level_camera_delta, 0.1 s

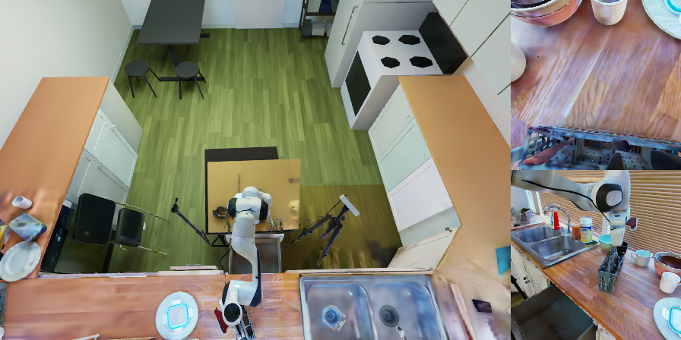R -120 1502 -83, -6 99 -12, -47 8 88, 24. Camera 1701, 0 88 48, 100 0 0

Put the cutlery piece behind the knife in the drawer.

R497521487497500500499
